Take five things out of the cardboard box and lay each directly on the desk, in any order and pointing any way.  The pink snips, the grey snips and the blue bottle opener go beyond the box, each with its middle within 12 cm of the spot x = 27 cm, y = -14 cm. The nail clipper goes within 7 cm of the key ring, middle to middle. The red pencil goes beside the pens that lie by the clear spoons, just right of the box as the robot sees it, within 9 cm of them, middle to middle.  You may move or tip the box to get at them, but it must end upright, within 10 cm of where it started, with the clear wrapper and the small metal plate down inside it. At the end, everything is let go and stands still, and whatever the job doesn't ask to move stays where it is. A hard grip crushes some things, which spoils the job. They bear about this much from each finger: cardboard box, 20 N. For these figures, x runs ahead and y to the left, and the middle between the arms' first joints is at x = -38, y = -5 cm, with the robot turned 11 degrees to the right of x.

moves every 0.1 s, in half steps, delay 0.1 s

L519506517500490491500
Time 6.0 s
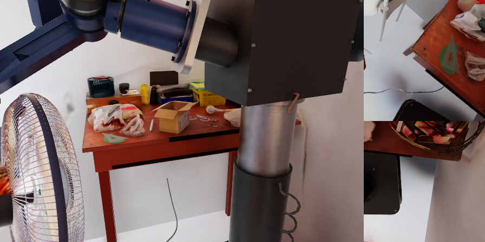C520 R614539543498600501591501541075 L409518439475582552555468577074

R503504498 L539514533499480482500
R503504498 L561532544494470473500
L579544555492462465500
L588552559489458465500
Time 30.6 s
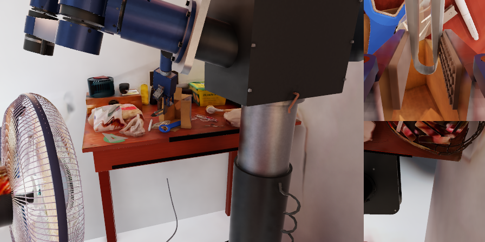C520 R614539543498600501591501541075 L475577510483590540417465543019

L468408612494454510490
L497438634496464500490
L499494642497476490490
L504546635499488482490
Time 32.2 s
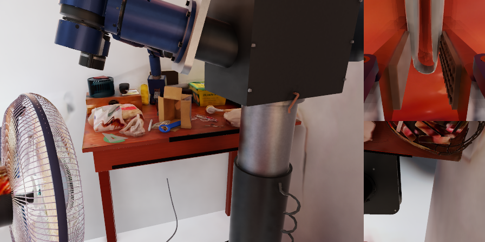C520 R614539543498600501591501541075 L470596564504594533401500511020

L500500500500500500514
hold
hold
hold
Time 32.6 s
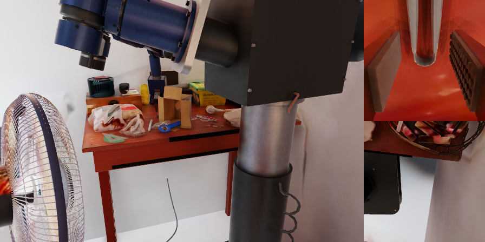C520 R614539543498600501591501541075 L471596564504594533401500511033

L499478494
L498456488
L496448489503502501500
L496448489
L470436446497514502500
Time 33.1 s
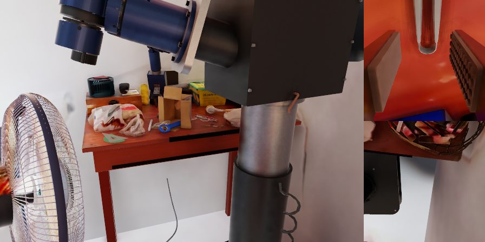C520 R614539543498600501591501541075 L470587561504594534401500513033

L445424405494526501500
L442456388506536510500
L451492380516546521500
L501516375524554519506
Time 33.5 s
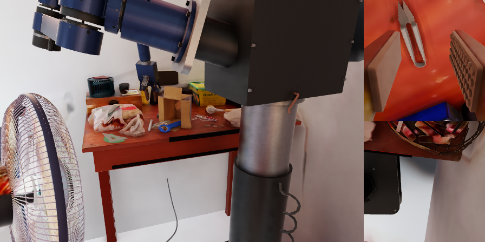C520 R614539543498600501591501541075 L461578538505593536409490540033

L542526387530556513506
L588530387526554506500
L606524399522550499500
L596522421514540497500
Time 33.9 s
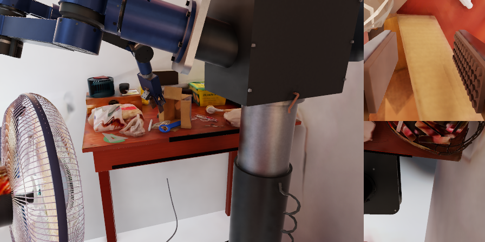C520 R614539543498600501591501541075 L475582518516585550429475566037

L575524437508528498500
L546532479503514498500
L521542513
L510526513
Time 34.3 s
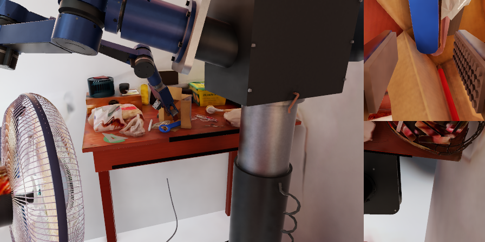C520 R614539543498600501591501541075 L488589510526582551441472576037

L504508503
hold
hold
L512512514501500502505
L524524530501500502505
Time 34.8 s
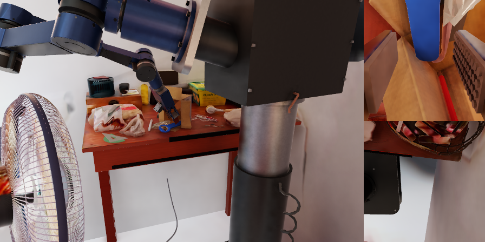C520 R614539543498600501591501541075 L489591511526582551441472576038

L522528520
L512524505
L505518497
L499512498
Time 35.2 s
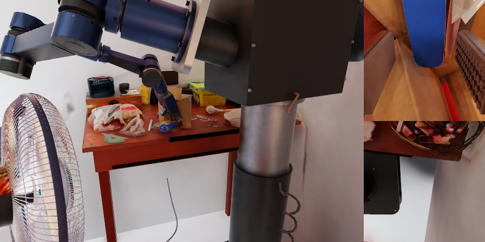C520 R614539543498600501591501541075 L492596515526582551442471576041

L493506499497500499494
L486500499497500499494
L488498500500498500470
L497500499501500502474
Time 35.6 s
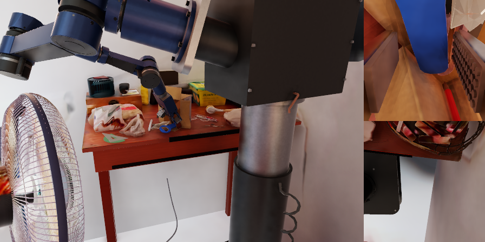C520 R614539543498600501591501541075 L491597514526582550441472576028

L502500499500500500482
L501500502500500500482
L500500500500500500482
hold
